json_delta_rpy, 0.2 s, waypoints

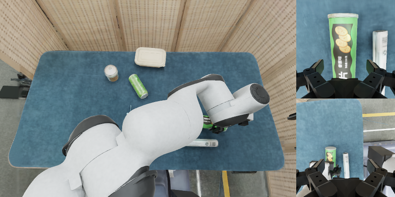R 346 -449 369, -1 2 -100, -100 1 1, 85. L 441 -301 97, 0 7 -100, -100 6 1, 85. Camera 224 -10 854, 37 3 -93, 9 -100 0

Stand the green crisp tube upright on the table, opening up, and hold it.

{"right": {"position": {"x": 0.0, "y": 0.0, "z": -0.1}, "rotation": {"roll": 0.0, "pitch": -0.1, "yaw": -0.1}}, "left": {"position": {"x": 2.6, "y": -1.0, "z": -6.0}, "rotation": {"roll": 1.1, "pitch": -0.4, "yaw": 0.3}}}
